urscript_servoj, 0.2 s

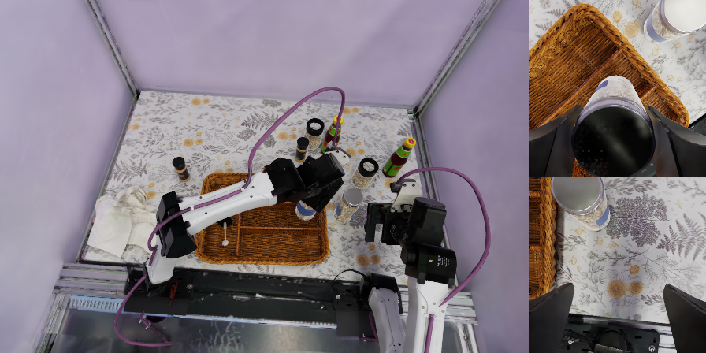R joints -8 35 53 -66 -9 -9, 160 -307 202, 70 7 -71, 9 -100 -1, 84. L joints -65 114 116 -57 -14 -21, 235 -120 210, 49 -39 -78, -63 -77 -1, 58. Camera -156 2 990, 49 2 -87, 6 -100 2
servoj([-0.1394, 0.6101, 0.9289, -1.1445, -0.1625, -0.1629]) # right
rq_move(4) # right
servoj([-1.1260, 1.9949, 2.0290, -0.9932, -0.2441, -0.3699]) # left
rq_move(80) # left

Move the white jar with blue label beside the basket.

rq_move(0) # right
servoj([-1.1288, 1.9916, 1.9781, -0.9479, -0.2436, -0.3704]) # left
rq_move(202) # left
